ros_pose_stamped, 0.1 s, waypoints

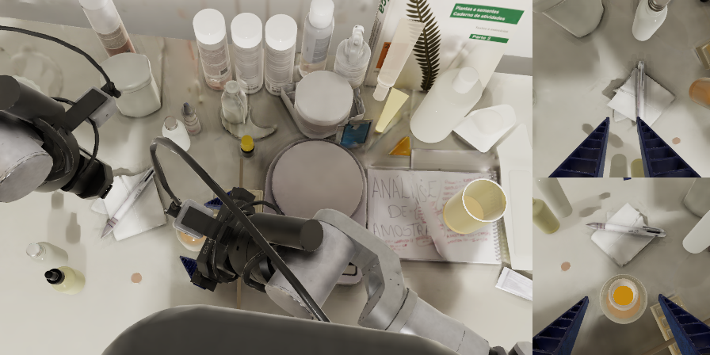R 293 120 45, 19 68 -71, 96 -27 0, 90. L 349 274 102, 21 -11 -97, -44 -90 0, 35. Camera 143 -11 889, 29 4 -96, 13 -99 0
right_pose: {position: {x: 0.2929, y: 0.1201, z: 0.0453}, orientation: {x: -0.735, y: -0.560, z: -0.306, w: 0.231}}
right_gripper: {position: 0.0903}
left_pose: {position: {x: 0.3493, y: 0.2738, z: 0.1018}, orientation: {x: 0.967, y: -0.223, z: 0.117, w: 0.028}}
left_gripper: {position: 0.0350}

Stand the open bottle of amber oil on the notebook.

right_pose: {position: {x: 0.2955, y: 0.1267, z: 0.0372}, orientation: {x: -0.735, y: -0.560, z: -0.305, w: 0.231}}
right_gripper: {position: 0.0201}
left_pose: {position: {x: 0.3493, y: 0.2738, z: 0.1017}, orientation: {x: 0.967, y: -0.224, z: 0.119, w: 0.028}}
